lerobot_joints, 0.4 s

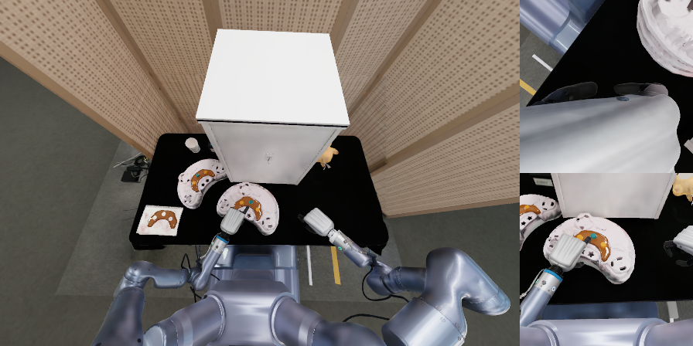R joints 35 -63 -19 -101 -94 68 -16, 271 -249 141, -12 23 -97, 78 63 6, 21, tips 6 101 107, -7 123 137, -14 88 86, -30 82 72, -47 87 66. L joints -22 -116 3 -82 84 78 49, 318 42 99, 28 -39 -88, 85 -31 42, 66, tips -14 98 126, -8 151 141, 8 84 88, 24 83 75, 41 91 65. Camera 222 -24 901, 37 -1 -93, 0 -100 2
{"right_j1.pos": 34.9, "right_j2.pos": -63.4, "right_j3.pos": -19.2, "right_j4.pos": -100.9, "right_j5.pos": -94.5, "right_j6.pos": 68.1, "right_j7.pos": -15.6, "right_grip.pos": 22, "right_thumb_x.pos": 6.1, "right_thumb_y.pos": 101.3, "right_thumb_z.pos": 107.2, "right_index_x.pos": -6.7, "right_index_y.pos": 122.6, "right_index_z.pos": 137.0, "right_middle_x.pos": -13.7, "right_middle_y.pos": 88.2, "right_middle_z.pos": 85.7, "right_ring_x.pos": -29.5, "right_ring_y.pos": 82.0, "right_ring_z.pos": 72.5, "right_little_x.pos": -47.0, "right_little_y.pos": 87.3, "right_little_z.pos": 66.5, "left_j1.pos": -22.4, "left_j2.pos": -116.0, "left_j3.pos": 2.9, "left_j4.pos": -82.3, "left_j5.pos": 84.0, "left_j6.pos": 78.2, "left_j7.pos": 48.9, "left_grip.pos": 71, "left_thumb_x.pos": -13.5, "left_thumb_y.pos": 97.7, "left_thumb_z.pos": 126.3, "left_index_x.pos": -7.9, "left_index_y.pos": 150.8, "left_index_z.pos": 140.9, "left_middle_x.pos": 8.3, "left_middle_y.pos": 84.1, "left_middle_z.pos": 88.4, "left_ring_x.pos": 23.8, "left_ring_y.pos": 83.5, "left_ring_z.pos": 74.8, "left_little_x.pos": 40.9, "left_little_y.pos": 91.0, "left_little_z.pos": 65.1}

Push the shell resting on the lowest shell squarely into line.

{"right_j1.pos": 34.9, "right_j2.pos": -63.4, "right_j3.pos": -19.2, "right_j4.pos": -100.9, "right_j5.pos": -94.5, "right_j6.pos": 68.1, "right_j7.pos": -15.6, "right_grip.pos": 20, "right_thumb_x.pos": 6.0, "right_thumb_y.pos": 101.2, "right_thumb_z.pos": 107.5, "right_index_x.pos": -6.7, "right_index_y.pos": 122.8, "right_index_z.pos": 137.1, "right_middle_x.pos": -13.7, "right_middle_y.pos": 88.2, "right_middle_z.pos": 85.7, "right_ring_x.pos": -29.5, "right_ring_y.pos": 82.0, "right_ring_z.pos": 72.5, "right_little_x.pos": -47.0, "right_little_y.pos": 87.3, "right_little_z.pos": 66.6, "left_j1.pos": -22.9, "left_j2.pos": -115.7, "left_j3.pos": 2.8, "left_j4.pos": -82.4, "left_j5.pos": 83.8, "left_j6.pos": 77.7, "left_j7.pos": 49.0, "left_grip.pos": 72, "left_thumb_x.pos": -13.6, "left_thumb_y.pos": 97.2, "left_thumb_z.pos": 126.8, "left_index_x.pos": -7.7, "left_index_y.pos": 150.3, "left_index_z.pos": 141.0, "left_middle_x.pos": 8.3, "left_middle_y.pos": 84.1, "left_middle_z.pos": 88.4, "left_ring_x.pos": 23.8, "left_ring_y.pos": 83.5, "left_ring_z.pos": 74.8, "left_little_x.pos": 40.9, "left_little_y.pos": 91.0, "left_little_z.pos": 65.1}
